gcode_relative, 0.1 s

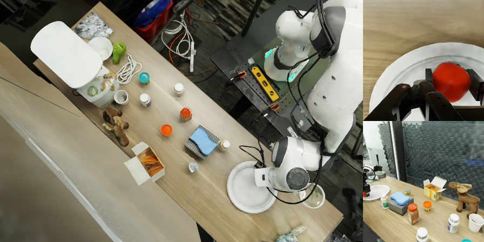R 414 326 33, -2 -2 -100, -16 99 -1, 42. Camera 677 96 1165, -12 -15 -98, -78 62 0

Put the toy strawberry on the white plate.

G91 G1 X0.3 Y0.3 Z0.2 A0.0 B0.0 C0.0 S1.9
